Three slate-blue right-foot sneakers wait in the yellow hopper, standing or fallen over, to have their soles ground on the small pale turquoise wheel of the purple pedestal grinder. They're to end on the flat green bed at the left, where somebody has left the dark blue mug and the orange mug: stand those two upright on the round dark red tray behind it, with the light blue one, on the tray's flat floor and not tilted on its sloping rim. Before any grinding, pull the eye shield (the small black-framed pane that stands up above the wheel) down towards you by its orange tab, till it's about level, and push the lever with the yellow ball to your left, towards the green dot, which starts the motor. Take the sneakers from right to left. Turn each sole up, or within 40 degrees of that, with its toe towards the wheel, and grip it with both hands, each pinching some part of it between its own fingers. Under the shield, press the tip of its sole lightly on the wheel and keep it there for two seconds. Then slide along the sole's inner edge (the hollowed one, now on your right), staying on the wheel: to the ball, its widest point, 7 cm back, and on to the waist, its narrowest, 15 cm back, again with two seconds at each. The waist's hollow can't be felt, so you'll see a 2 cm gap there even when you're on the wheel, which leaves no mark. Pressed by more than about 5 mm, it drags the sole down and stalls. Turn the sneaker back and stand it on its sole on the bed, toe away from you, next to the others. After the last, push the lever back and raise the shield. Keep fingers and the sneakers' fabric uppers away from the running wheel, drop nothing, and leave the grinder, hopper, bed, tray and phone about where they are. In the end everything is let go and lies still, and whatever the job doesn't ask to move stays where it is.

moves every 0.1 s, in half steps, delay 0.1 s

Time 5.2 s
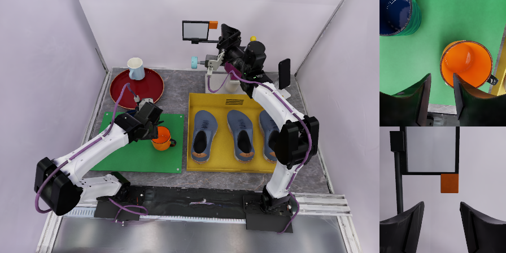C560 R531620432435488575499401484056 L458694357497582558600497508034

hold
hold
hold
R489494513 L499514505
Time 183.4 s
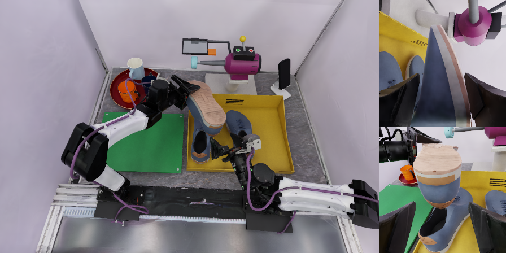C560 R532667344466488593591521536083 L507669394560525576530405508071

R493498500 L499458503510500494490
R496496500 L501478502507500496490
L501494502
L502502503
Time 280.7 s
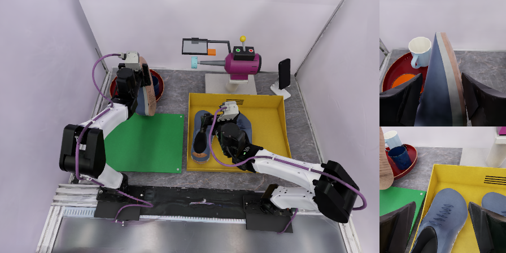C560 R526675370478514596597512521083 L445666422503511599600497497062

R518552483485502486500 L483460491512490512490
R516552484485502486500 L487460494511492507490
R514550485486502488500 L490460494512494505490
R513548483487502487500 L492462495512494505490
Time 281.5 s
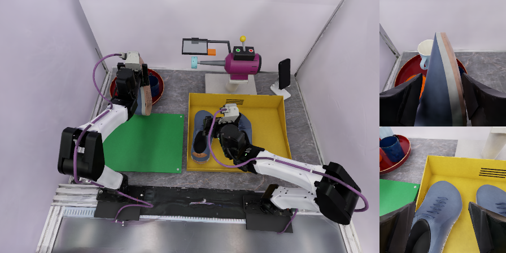C560 R529680369480520596598509518083 L443663420498508600600504501061

R500504496 L499490503
L502496503
R497498499 L502496503
R496496500
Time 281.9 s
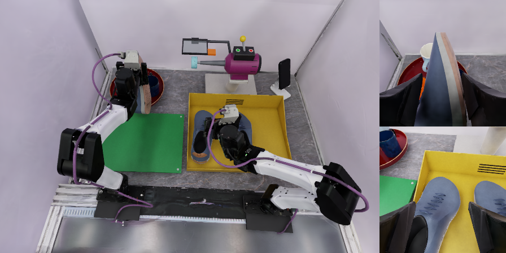C560 R530681368481523596598507518083 L442661420497506600600504502061

R497498499
hold
hold
hold
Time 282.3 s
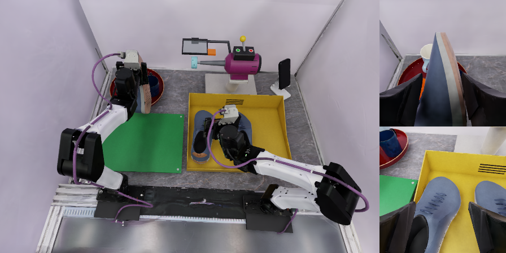C560 R529681368481523595598507518083 L442660420497505600600504502061

hold
hold
R498496501
R498496501
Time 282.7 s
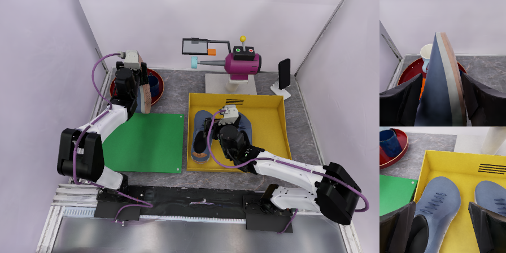C560 R529681368481523595598507518083 L442660420497505600600504502061

hold
R509500495497500499500 L487504494499492514490
R521502488495502496500 L475506485497486530490
R531506482492504495500 L465508476495480543490
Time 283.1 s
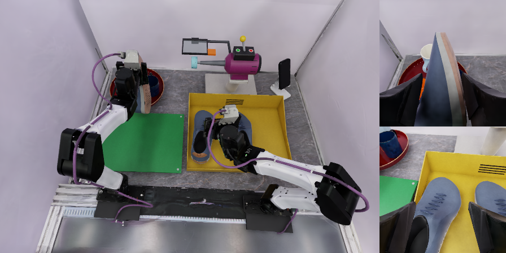C560 R529681368481522596598508518083 L442660420497505600600506503061

R541512478489504493500 L454512469493476551490
R542522477487506489500 L447516462492474553490
R544528476484506489500 L442514457490472554490
R546530475483506487500 L442512457489472556490
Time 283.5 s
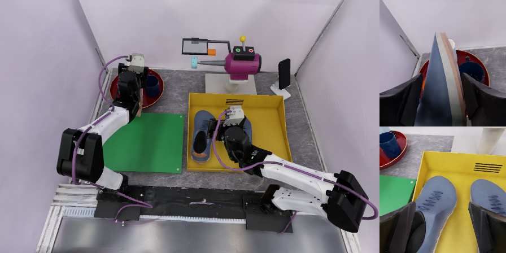C560 R533679365481523596598508517083 L438663417487507599596527510061

R549530476483506487500 L445514458488472554490
R551530477483508487500 L444520456484472556490
R551530477483508487500 L443528455481472555490
R551532477482508485500 L445534454477472555490
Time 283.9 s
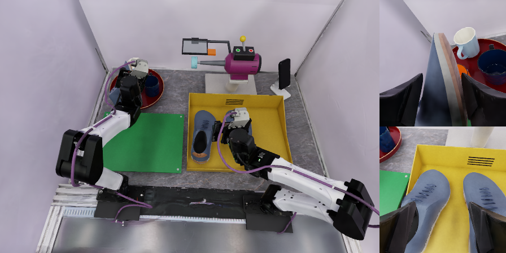C560 R538679361484527595599507515083 L432665413475508597585549518060

R553532476482508485500 L446538453474472555490
R553532476483508487500 L447544454472472554490
R552532474483508487500 L449552453469472553490
R551532472483508487500 L449562453463470552490
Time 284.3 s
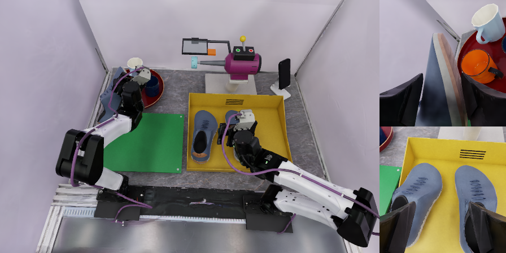C560 R544680358487532594599505512083 L426668407463508592570567523060

R551532472482508485500 L451572452457472553490
R551532472482508485500 L450578451454472553490
R553532471482508485500 L451578448452472552490
R553530471483508487500 L450578446449472551490
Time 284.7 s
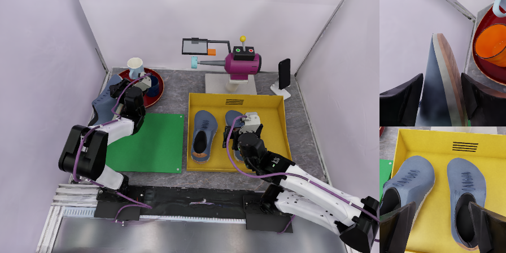C560 R550681354490536593599502510083 L420674403450510586553582521060

R552530469483508487500 L450578443448472549490
R552532469483508487500 L449578442445472549490
R551534468480508486500 L449580437442472548490
R549534469480508486500 L452576438443474545490
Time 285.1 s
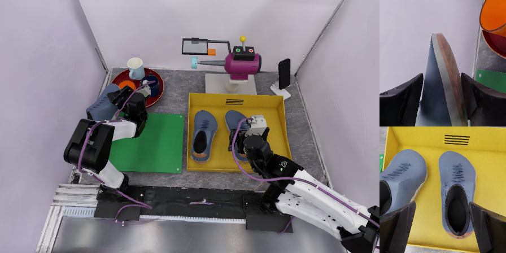C560 R556682350493539592600501508083 L416682398440514579536593511059

R545532471481508488500 L453568437447474543490
R540530474484506489500 L456560442451476538490
R530524480488506491500 L463546450458480532490
R525522483488504491500 L465540453461482528490
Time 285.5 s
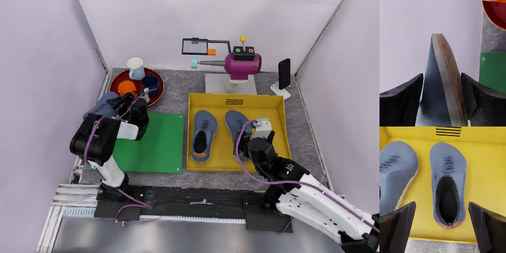C560 R561684347496543590600499505083 L412689393432515572522597500059

R523524484488504491500 L465538453461484525490
R523522484488504491500 L467542452459484524490
R521518485489504493500 L467546452459484524490
R522518487490504494500 L470546453459484524490
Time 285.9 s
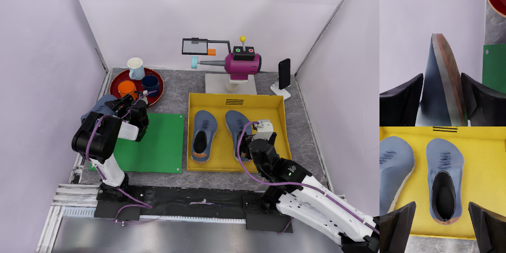C560 R563685345497545589600497504083 L410690391428515568517598497059

R522516487490504494500 L471546455459484524490
R522516487490504494500 L471544455458484523490
R516516488490502494500 L473538458461486521490
R510516489490502494500 L474534460465488519490
